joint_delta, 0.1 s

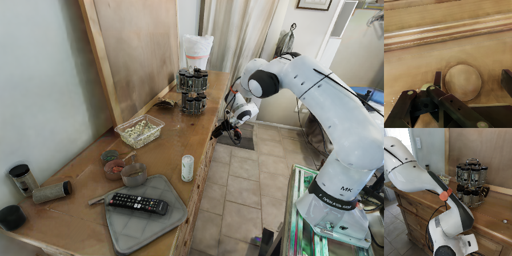R joints -21 62 -25 -94 99 122 -122, 581 -368 -188, 64 32 -70, -26 95 19, 76. Camera 238 597 515, 38 -76 -54, -88 -48 5

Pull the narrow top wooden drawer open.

R497507504511518511497496
